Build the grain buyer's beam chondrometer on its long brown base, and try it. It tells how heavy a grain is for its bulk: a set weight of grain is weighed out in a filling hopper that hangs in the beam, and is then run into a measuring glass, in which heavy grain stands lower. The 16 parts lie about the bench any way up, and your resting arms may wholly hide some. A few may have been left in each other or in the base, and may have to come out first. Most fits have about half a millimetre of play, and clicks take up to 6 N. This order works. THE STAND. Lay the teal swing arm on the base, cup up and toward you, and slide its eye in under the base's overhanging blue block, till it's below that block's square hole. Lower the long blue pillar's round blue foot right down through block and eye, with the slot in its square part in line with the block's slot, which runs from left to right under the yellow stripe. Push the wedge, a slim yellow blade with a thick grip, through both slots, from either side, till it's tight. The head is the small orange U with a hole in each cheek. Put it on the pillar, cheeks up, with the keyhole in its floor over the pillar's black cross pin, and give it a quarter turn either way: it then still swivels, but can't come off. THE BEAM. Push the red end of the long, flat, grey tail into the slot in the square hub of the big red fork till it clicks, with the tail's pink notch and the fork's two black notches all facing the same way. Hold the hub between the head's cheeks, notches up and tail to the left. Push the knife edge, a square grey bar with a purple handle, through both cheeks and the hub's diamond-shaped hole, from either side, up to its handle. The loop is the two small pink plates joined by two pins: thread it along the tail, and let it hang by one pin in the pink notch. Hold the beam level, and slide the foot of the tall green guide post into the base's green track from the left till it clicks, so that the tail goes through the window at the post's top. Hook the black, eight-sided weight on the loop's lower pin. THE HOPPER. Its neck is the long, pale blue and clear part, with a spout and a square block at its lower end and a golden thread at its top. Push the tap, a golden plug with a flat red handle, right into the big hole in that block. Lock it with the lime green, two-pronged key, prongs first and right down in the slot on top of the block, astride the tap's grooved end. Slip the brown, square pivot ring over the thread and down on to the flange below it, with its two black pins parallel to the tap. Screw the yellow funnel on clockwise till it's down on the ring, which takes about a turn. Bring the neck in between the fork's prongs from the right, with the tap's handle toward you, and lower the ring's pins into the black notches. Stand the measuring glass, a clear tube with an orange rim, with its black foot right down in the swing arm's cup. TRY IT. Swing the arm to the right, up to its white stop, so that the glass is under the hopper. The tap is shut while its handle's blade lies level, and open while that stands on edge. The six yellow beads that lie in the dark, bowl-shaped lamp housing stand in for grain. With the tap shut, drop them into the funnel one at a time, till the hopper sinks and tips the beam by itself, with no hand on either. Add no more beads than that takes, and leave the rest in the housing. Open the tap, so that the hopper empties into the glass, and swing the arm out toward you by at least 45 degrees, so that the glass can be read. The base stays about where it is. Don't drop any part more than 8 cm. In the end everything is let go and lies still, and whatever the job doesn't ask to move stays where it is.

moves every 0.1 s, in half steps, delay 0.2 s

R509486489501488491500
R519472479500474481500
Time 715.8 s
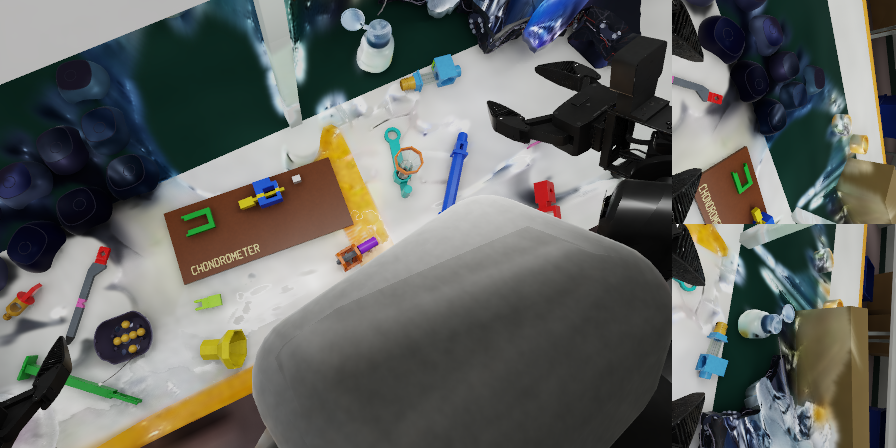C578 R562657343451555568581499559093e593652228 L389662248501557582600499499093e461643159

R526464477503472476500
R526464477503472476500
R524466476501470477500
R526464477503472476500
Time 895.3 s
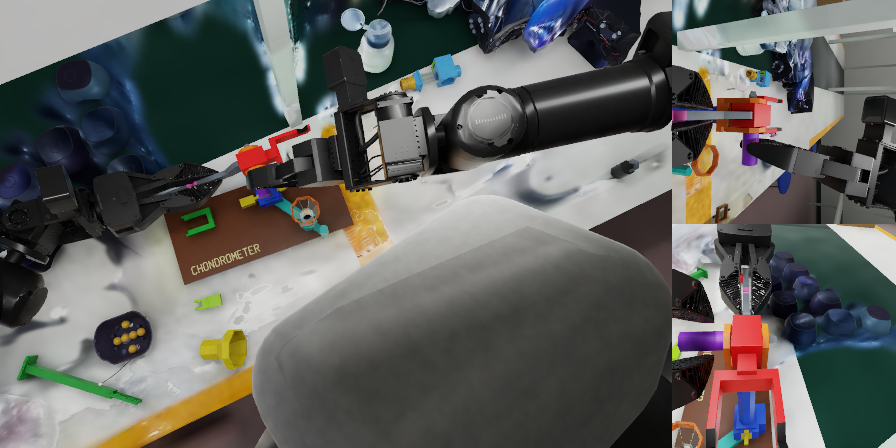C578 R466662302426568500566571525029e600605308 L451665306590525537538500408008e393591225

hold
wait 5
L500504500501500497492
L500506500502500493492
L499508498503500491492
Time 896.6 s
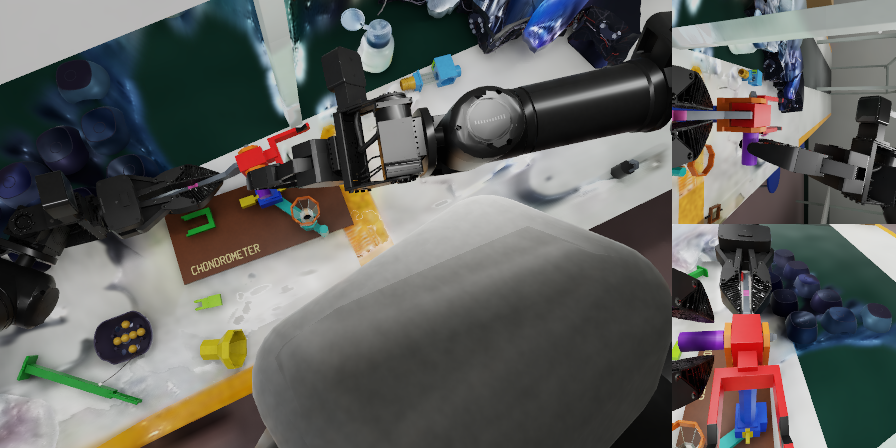C578 R466663302427568500566571525030e599606308 L451666305591518537538500407008e394596227

hold
L498500501500500500516
L500500500500500500516
L500500500500500500513
L500500500500500500505
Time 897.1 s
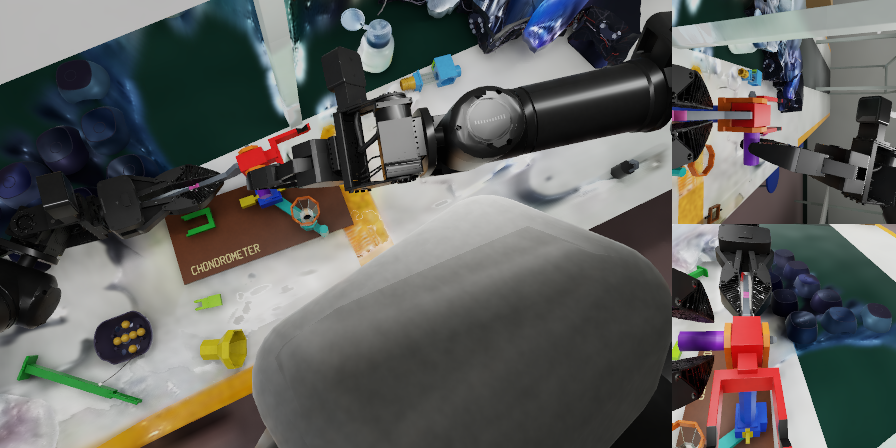C578 R466663302427568500566571525030e599606308 L451666305591518537538500407009e394597227

hold
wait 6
L492498496
L485498492
L479496494
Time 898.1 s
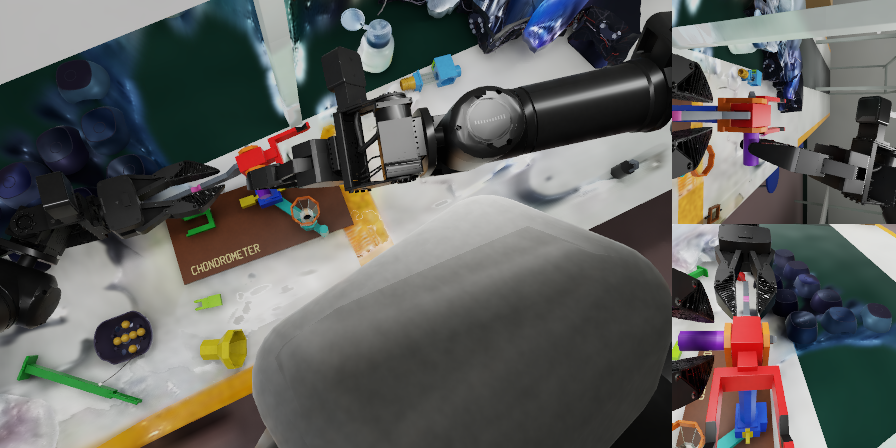C578 R466663302427568500566571525030e599606308 L451666305591518537538500407022e394597227

L480496496
L482496495
L484496495
L487496498
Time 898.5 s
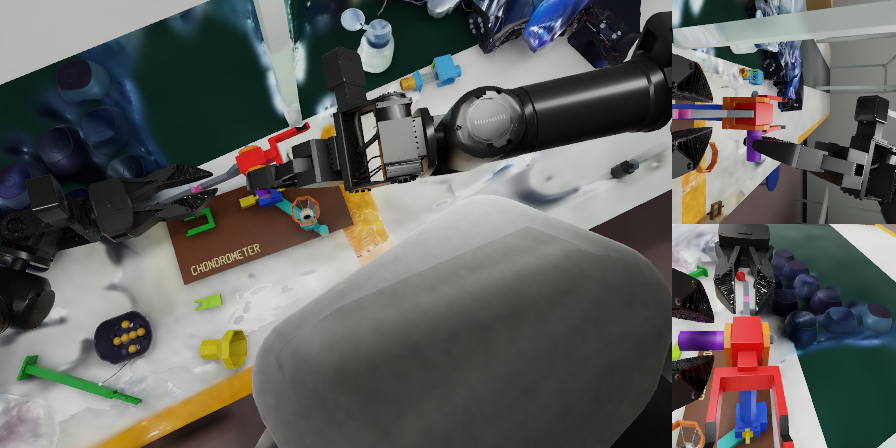C578 R466663302427568500566571525030e599606308 L448666304591518537537500407022e394597226

L487496498
L487496498
L487496498
L489496499
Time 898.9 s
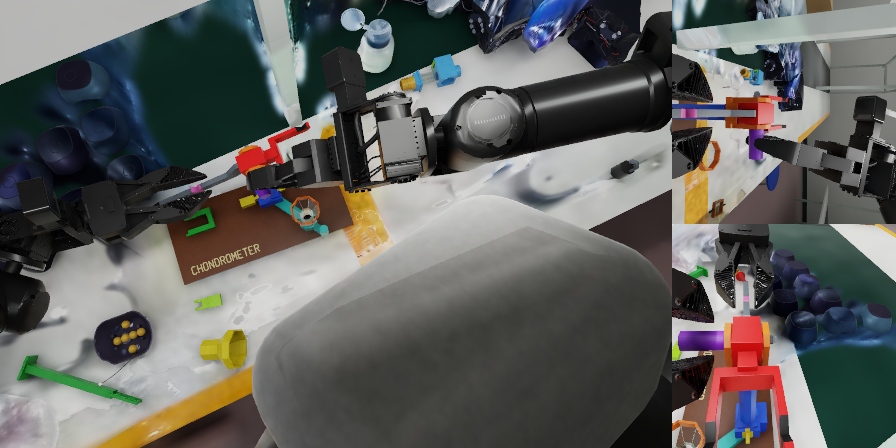C578 R466663302427568500566571525030e599606308 L446665303591518537537500407022e393597225

L489496499
L489496497
L489498497
L489498499
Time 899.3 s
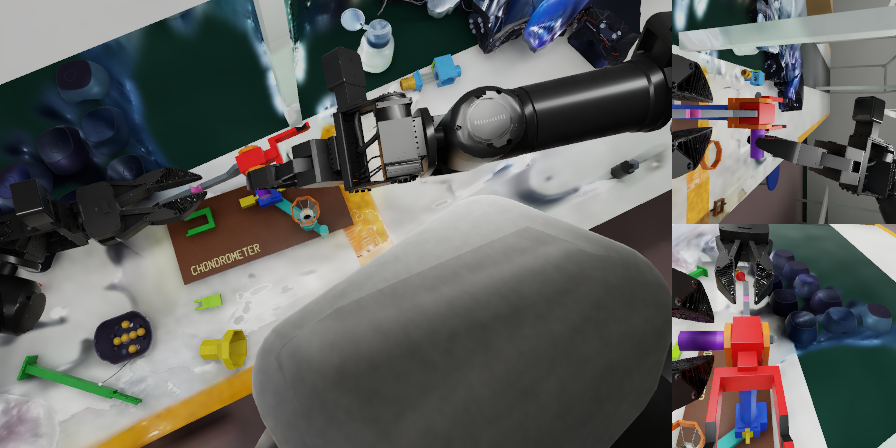C578 R466663302427568500566571525030e599606308 L445665302591518537537500407022e393597224

L489498499
L491498497
L490498495
L491498497
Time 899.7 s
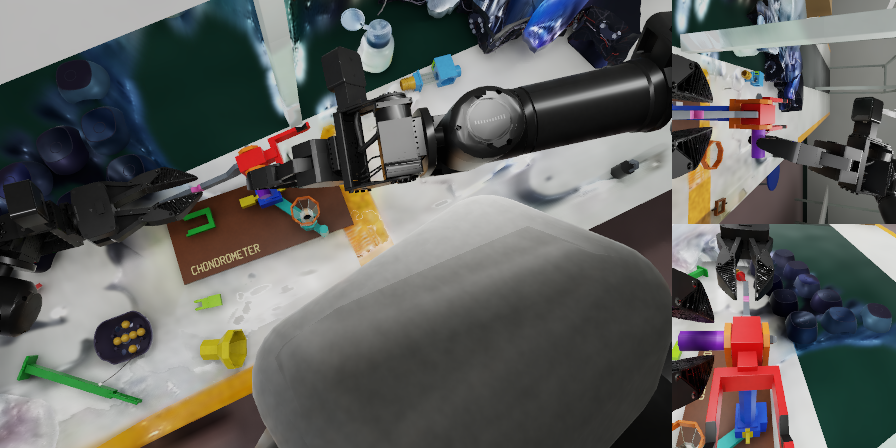C578 R466663302427568500566571525030e599606308 L443665302591518537538500407022e393596224

L489498497
L491498499
L496498499
hold
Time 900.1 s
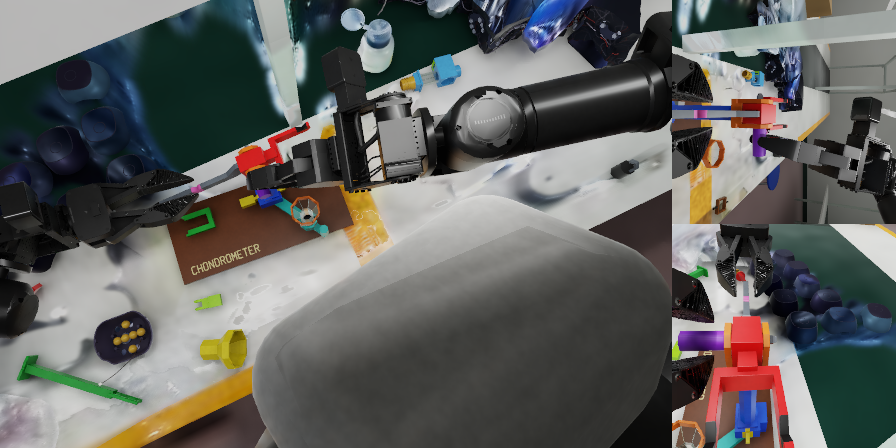C578 R466663302427568500566571525030e599606308 L442664301591518537538500407022e393596223

hold
L485496492500496500500e495494483
L452488469499488503500e484480444
L423478443497478505500e476468398
L414468429499470503500e482466365
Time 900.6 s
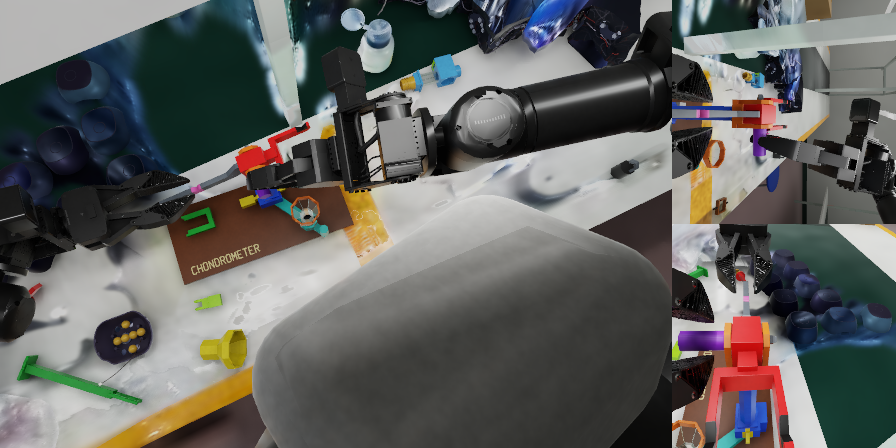C578 R466663302427568500566571525030e599606308 L440664301591518538538500408022e392596222

L428464426501468497500e494476357
L453468437503472497500e507488376
L475478462503482497500e511496417
L491488486503492497500e506500467
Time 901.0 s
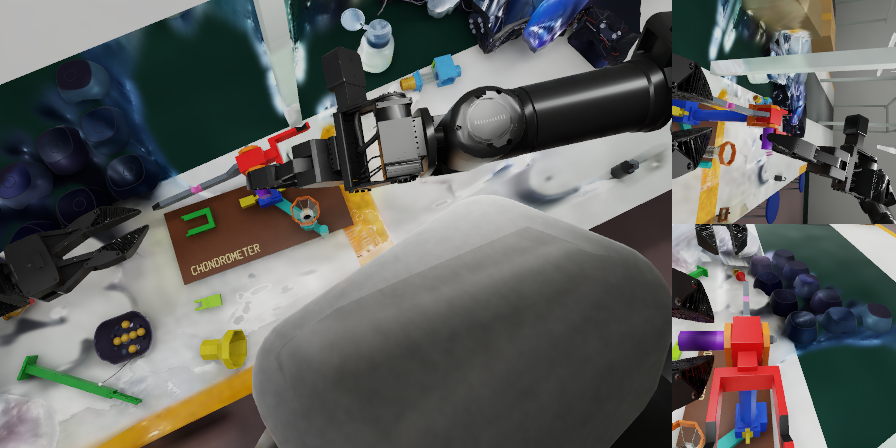C578 R466663302427568500566571525030e599606308 L424658286581520555556500417022e389590196

L497496499
hold
hold
hold
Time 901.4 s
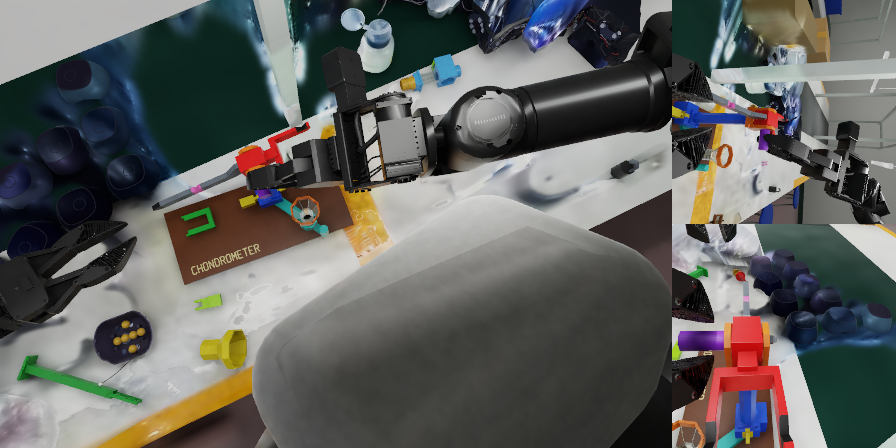C578 R466663302427568500566571525030e600605308 L422656282578518560561500421022e390590188

R523478499500500500517
R546458500500500500517
R558464511503492497513
R559480515506486492505
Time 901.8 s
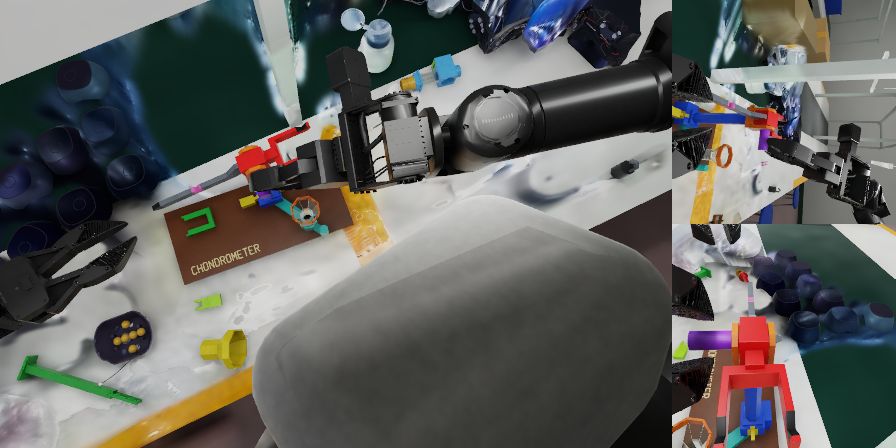C578 R468662301427569499566571524034e601605307 L422656282578518560561500421022e390590188

R561500527508482487500
R564514530510476484500
R541512529507486489500
R542514526507486489500
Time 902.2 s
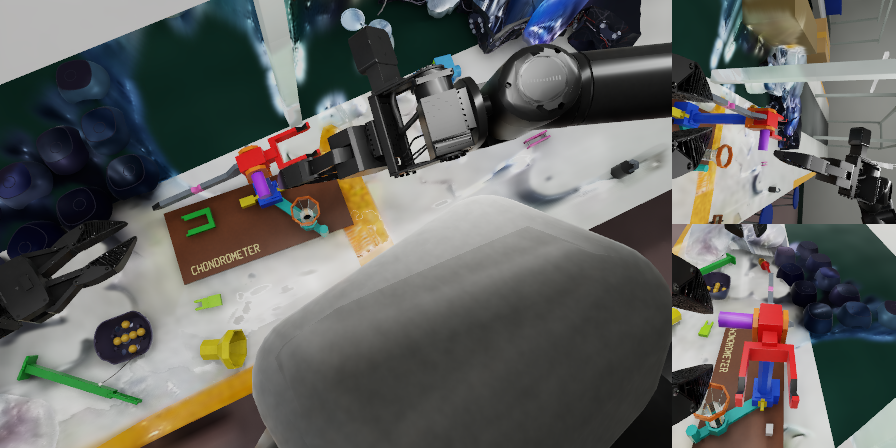C578 R482658302433574492567565536047e610597305 L422656282578518560561500421022e390590188

R558522517508474485500
R540514527505484490500
R540512527507486489500
R557522520507476483500
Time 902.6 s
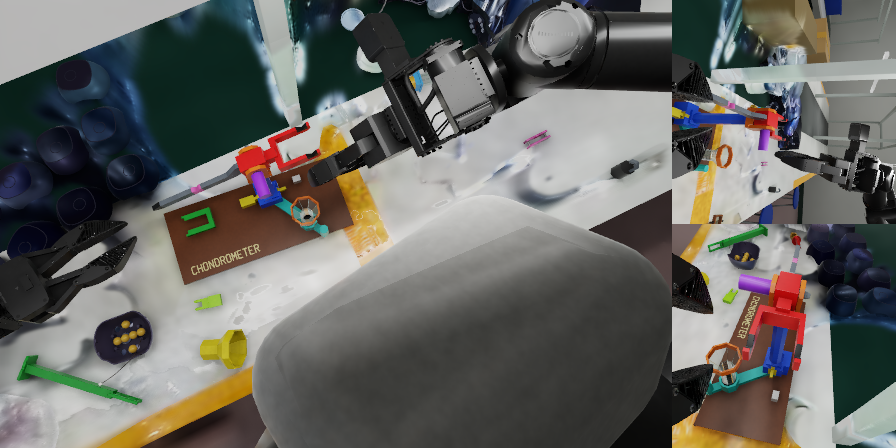C578 R492662306442580486566557549047e611593306 L422656282578518560561500421022e390590188

R538514521505484490500
R537512524507484489500
R559522519507474483500
R538514521505484490500
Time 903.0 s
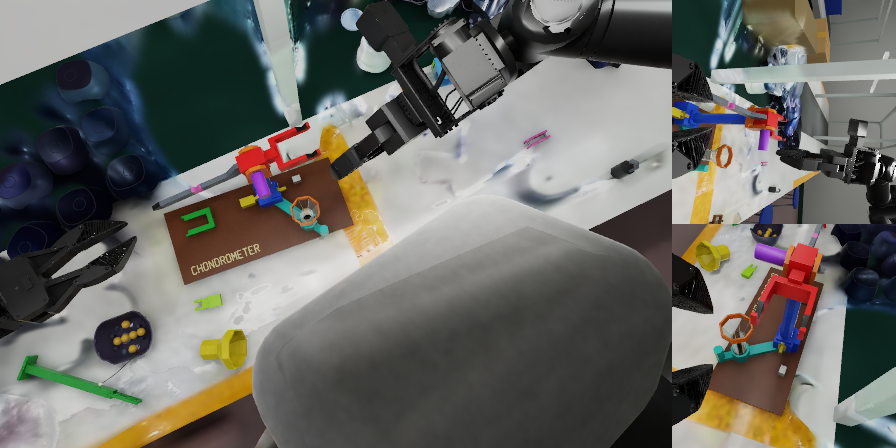C578 R501665309451585482563549560047e609590307 L422656282578518560561500421022e390590188

R538514521507486489500
R557520520508476485500
R538514519505484490500
R538514519506484487500
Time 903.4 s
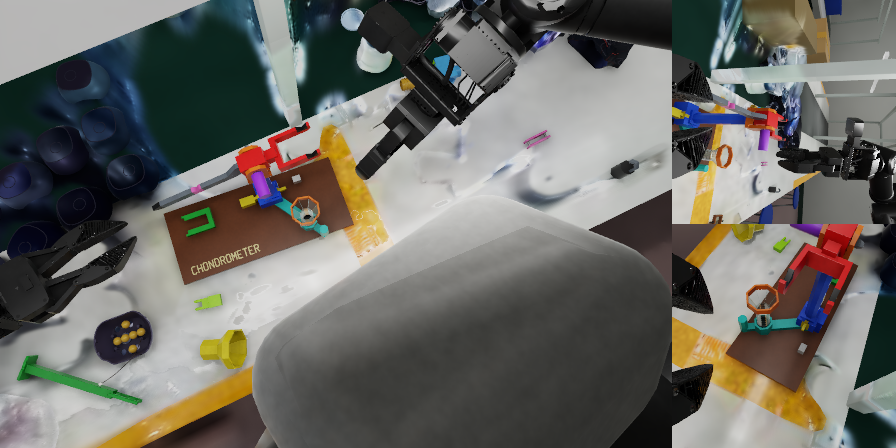C578 R511669312463591479557540572047e607588309 L422656282578518560561500421022e390590188

R558520517507474483500
R539512517505484490500
R538512519505484490500
R555520520508474485500
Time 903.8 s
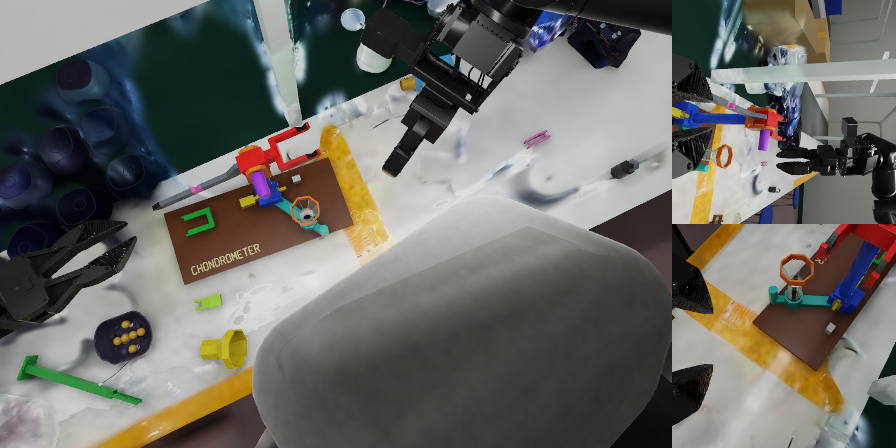C578 R521673315475595479549531581047e604587310 L422656282578518560561500421022e390590188

R537512518507484489500
R536512514505484490500e491478505
R557520520507474483500e489474506
R545512515506480487500
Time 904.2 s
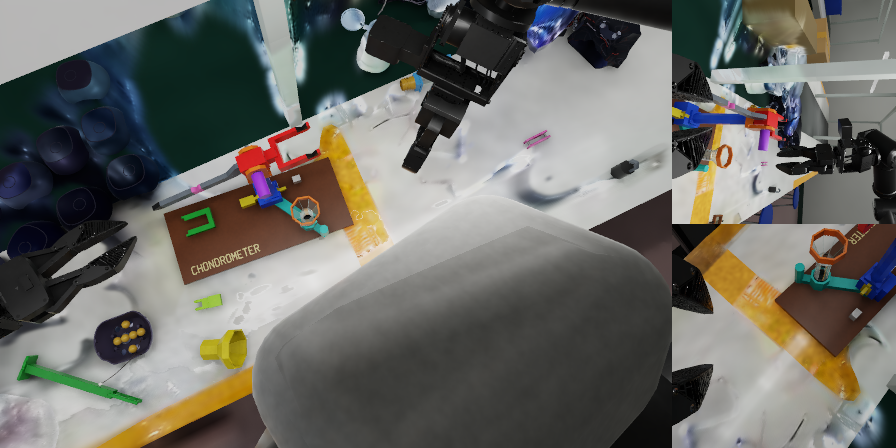C578 R529676318486597480540524589047e602586311 L422656282578518560561500421022e390590188

R540512513505482488500
R558520517507476483500
R539514511505482490500e496470501
R542516506503482489500e496462501
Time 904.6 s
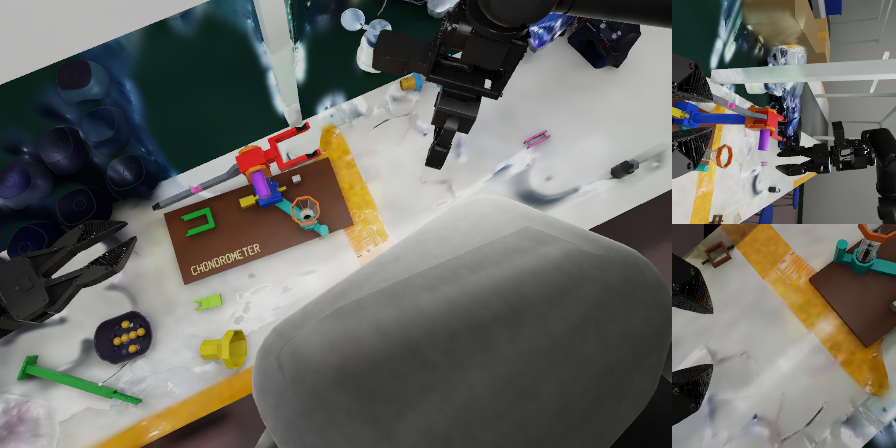C578 R538679321497598483529517594047e600583312 L422656282578518560561500421022e390590188

R566518523508474480500
R546514513506482487500
R543514509505482488500
R559520519507474483500e492466501
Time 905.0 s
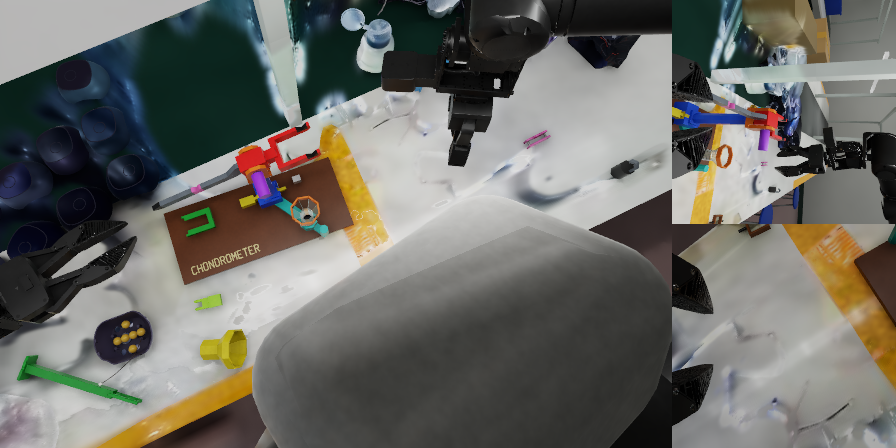C578 R549683324511599488513510599047e599578312 L422656282578518560561500421022e390590188

R545516511505482488500e488462502
R552512513506482486500
R562516522507476483500
R542514507503482489500
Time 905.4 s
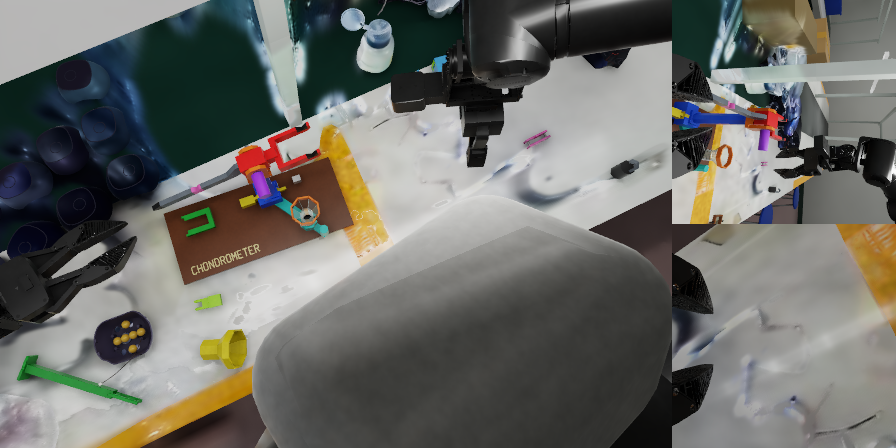C578 R558687327520598495499505600047e598574312 L422656282578518560561500421022e390590188

R545514511505482488500
R557520520507474483500e484480503
R547516508504482486500e484480503
R550512513506482486500
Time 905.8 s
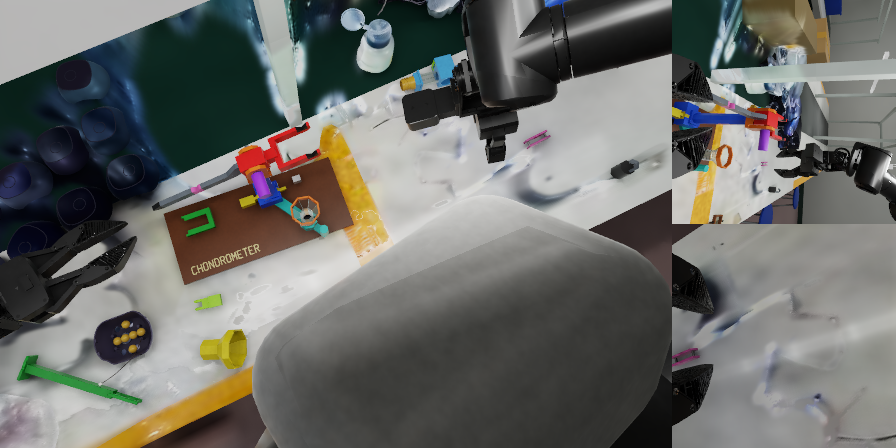C578 R568690331530595503484502599047e598572312 L422656282578518560561500421022e390590188

R560516523510474484500
R545514509505484488500
R542514506503486489500
R543514516505480488500
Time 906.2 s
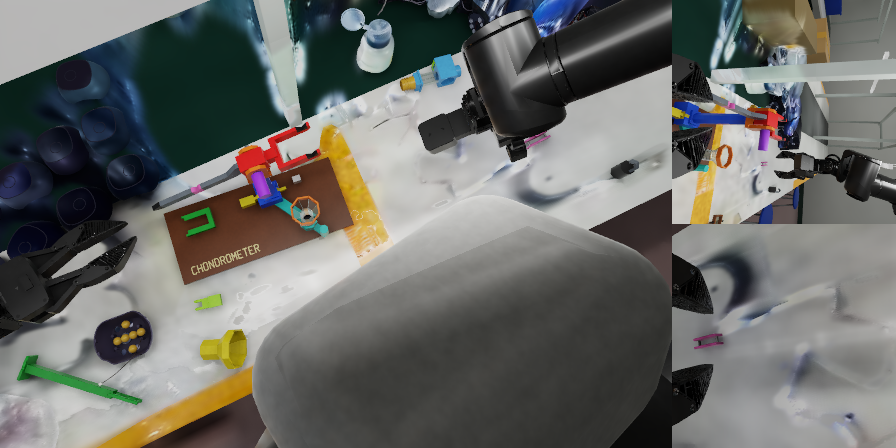C578 R577693334537592513470499595047e595570313 L422656282578518560561500421022e390590188

R549516509504482486500
R528508508504490492500
R518512505501496496500
R516518505e490504503
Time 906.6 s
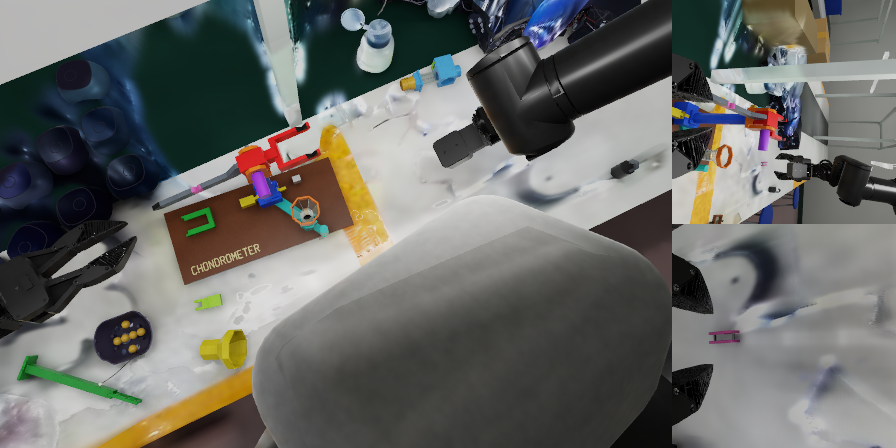C578 R586696336543588520458499591047e593570314 L422656282578518560561500421022e390590188

R518518505501498497500
R516514505
R512512505499498498500
R510510505
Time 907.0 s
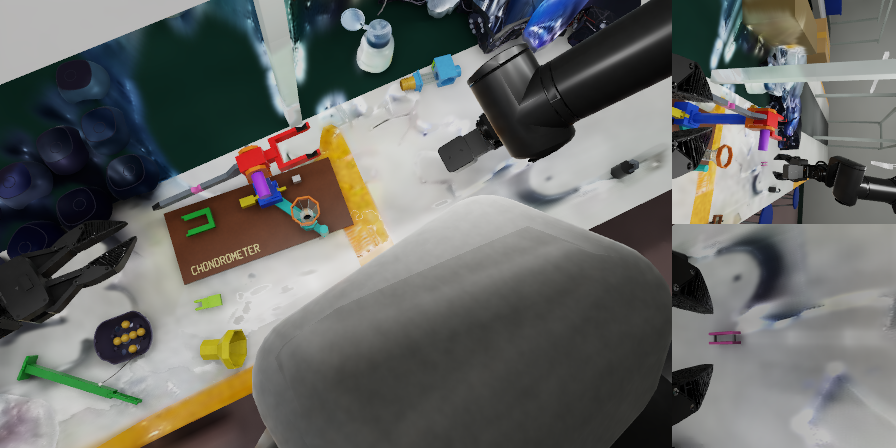C578 R589699337544587522456500590047e592571314 L422656282578518560561500421022e390590188

R510508505
R510508505501498497500
R510508505
R509508503
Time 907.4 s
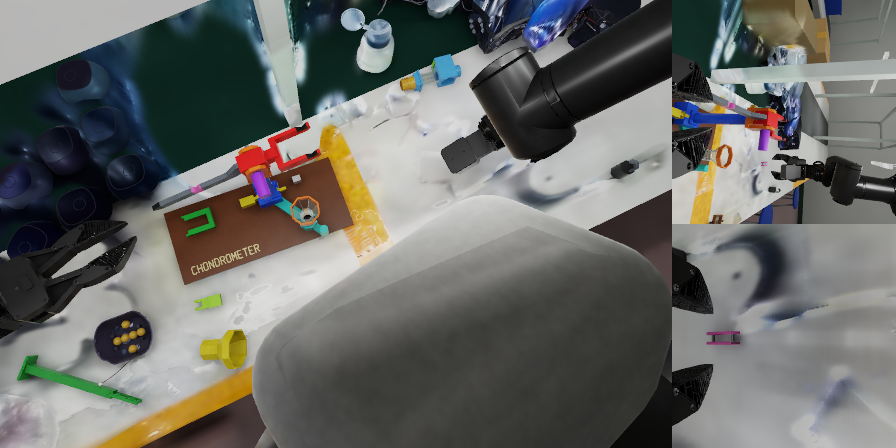C578 R590701338544587522456500590047e592572314 L422656282578518560561500421022e390590188

R505504503
hold
hold
hold
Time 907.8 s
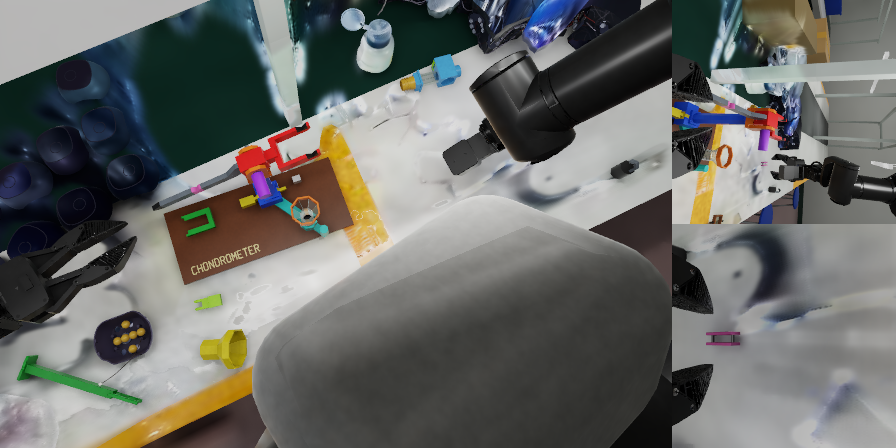C578 R591702338545587522455500589047e592574315 L422656282578518560561500421022e390590188

R513520508500498500490
R523538512500498500490
R525532507499500498493
R520526504
R514524506
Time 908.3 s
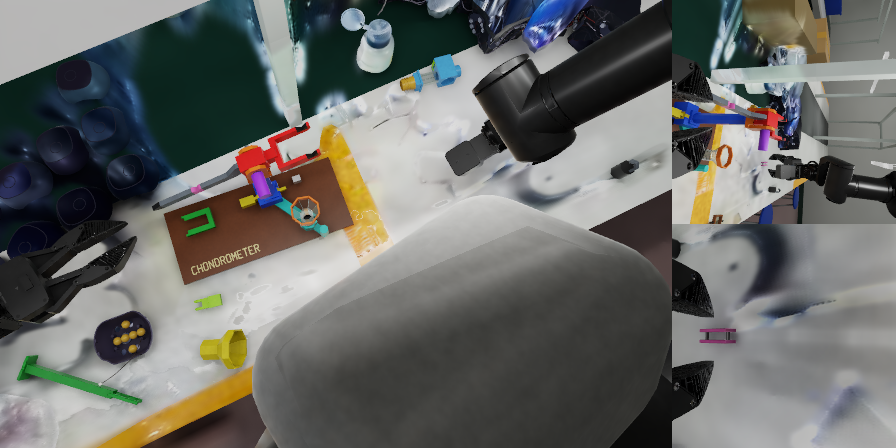C578 R593706340544587523454500589040e592575315 L422656282578518560561500421022e390590188

R516524503
R511516503
R509512503
R508512504
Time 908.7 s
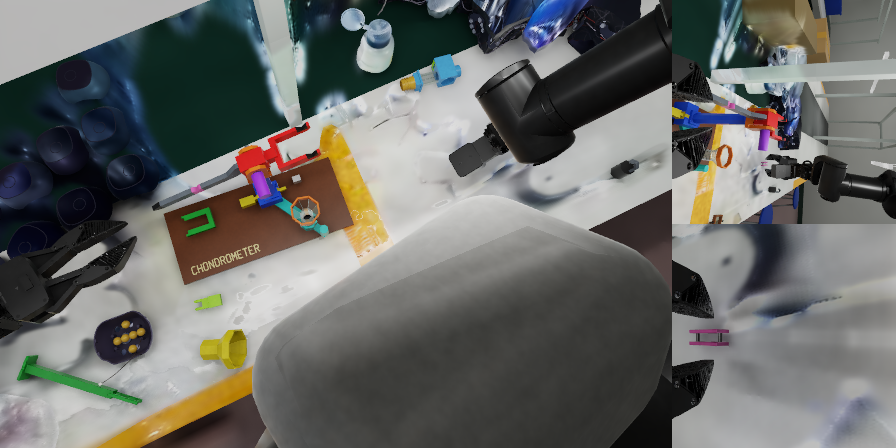C578 R596711341544587523454500589038e592579315 L422656282578518560561500421022e390590188

R509512503
R507510502
R507510502
R508510504
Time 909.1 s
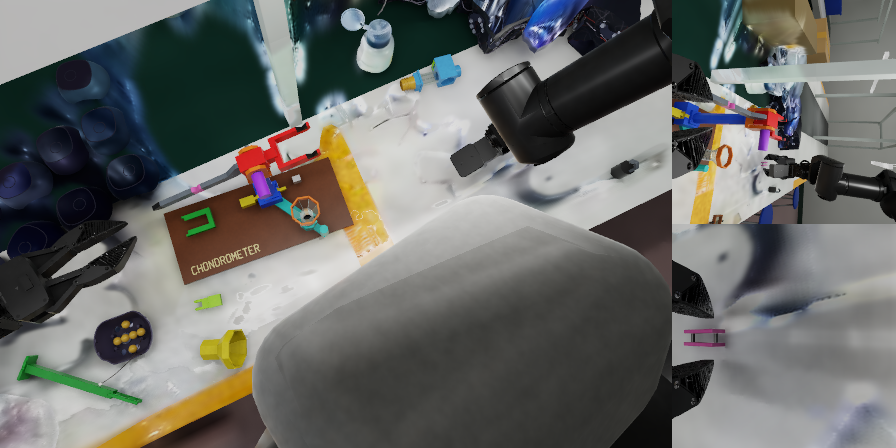C578 R597713341544587523454500589038e592581315 L422656282578518560561500421022e390590188

R506508504
R504504501
hold
hold
